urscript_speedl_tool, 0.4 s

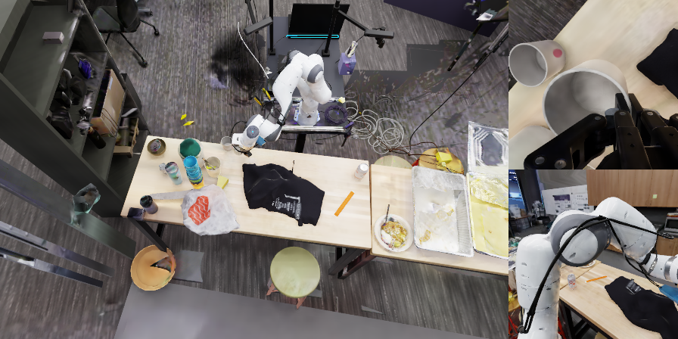R -73 1730 1040, -19 96 23, 59 29 -75, 7. Camera 1897, 0 88 47, 100 0 0

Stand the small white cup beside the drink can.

speedl(in_tool([0.096, 0.099, -0.036, -0.03, 0.02, 0.08]), a=5)
rq_move(234)
